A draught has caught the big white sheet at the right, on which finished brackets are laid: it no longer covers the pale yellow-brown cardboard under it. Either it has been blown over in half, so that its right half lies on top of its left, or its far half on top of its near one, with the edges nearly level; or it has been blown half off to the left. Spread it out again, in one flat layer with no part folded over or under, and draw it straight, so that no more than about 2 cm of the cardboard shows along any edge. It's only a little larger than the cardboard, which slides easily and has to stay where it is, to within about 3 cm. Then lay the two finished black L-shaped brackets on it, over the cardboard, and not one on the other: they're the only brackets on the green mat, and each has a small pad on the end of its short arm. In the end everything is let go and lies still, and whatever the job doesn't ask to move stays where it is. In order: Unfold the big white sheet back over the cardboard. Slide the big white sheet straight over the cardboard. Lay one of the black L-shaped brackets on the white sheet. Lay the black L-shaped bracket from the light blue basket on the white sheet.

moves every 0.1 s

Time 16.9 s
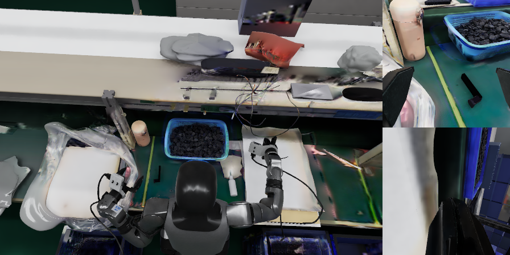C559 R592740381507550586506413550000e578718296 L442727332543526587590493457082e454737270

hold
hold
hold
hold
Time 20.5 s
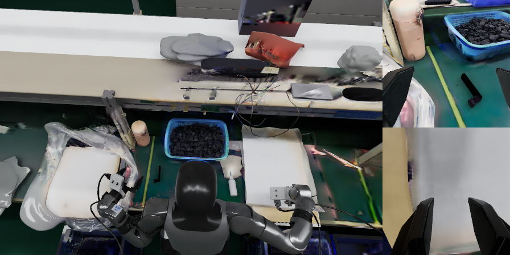C559 R606751312503599512504488599034e584698267 L442727332543526587590493457082e454737270

R502505481493502502500
R501505483494501502500e501491499
R501505485495501502500e501491500
R501505486495502502500
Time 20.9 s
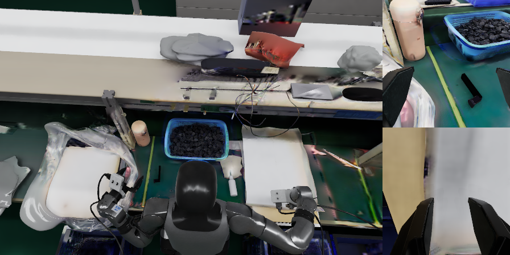C559 R607752309503600506503493600034e585696267 L442727332543526587590493457082e454737270

R501505486495503502500
R501504485495502502500
R501504488496502502500
R500503491497502502500
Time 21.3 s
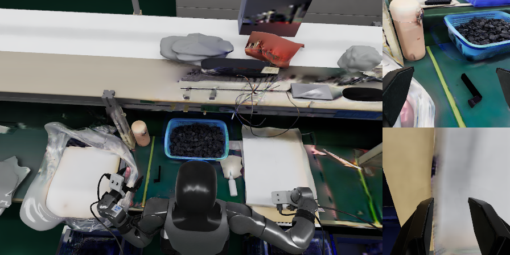C559 R607753307502600503503497600034e585695267 L442727332543526587590493457082e454737270

R500503492498502501500
R500502493
R500502494
R501502494
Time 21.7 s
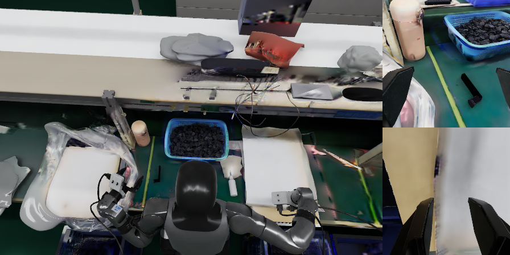C559 R607753306502600503504497600034e585695267 L442727332543526587590493457082e454737270

R501501495
R500501496
R499501498
hold
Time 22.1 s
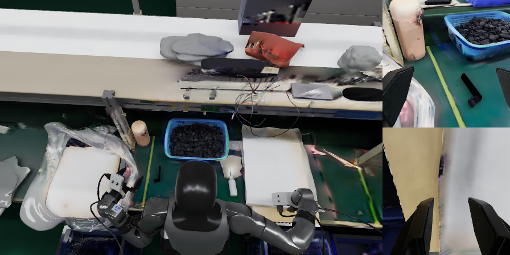C559 R607753305502600502505498600034e585695266 L442727332543526587590493457082e454737270

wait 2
R500503499
R500506499
R500506498
R500507497
R500508497498500500500
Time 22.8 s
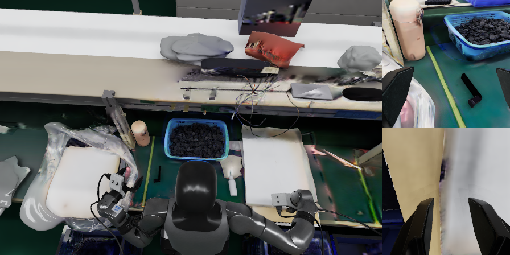C559 R607755304500600502506498600034e584696266 L442727332543526587590493457082e454737270

R500507498
R501507497
R501508497
R501507497
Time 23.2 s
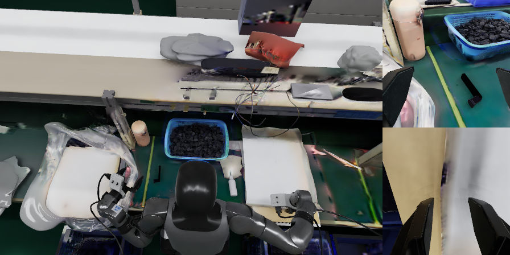C559 R607757304500600501506499600034e584697267 L442727332543526587590493457082e454737270

R501507497
R500508497499500500500
R500507498
R500507497
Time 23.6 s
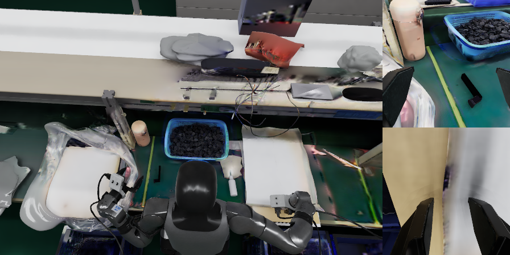C559 R607760304499600501507499600034e584698267 L442727332543526587590493457082e454737270

R500508497
R500507497
R500508497
R500500500
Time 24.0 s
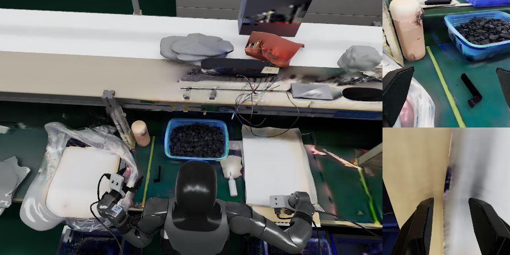C559 R607761304500600501506499600034e584699267 L442727332543526587590493457082e454737270

R500500500
R500499500
R500499500
R500498499
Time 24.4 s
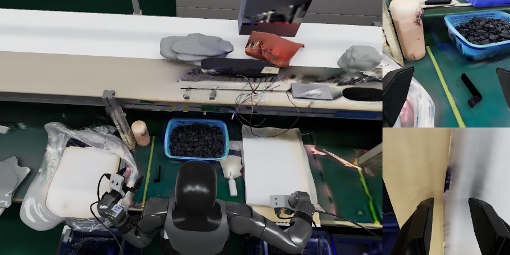C559 R607761304500600501506499600034e584699267 L442727332543526587590493457082e454737270

hold
R500497498
R500496496499500501500
R500496497500500501466
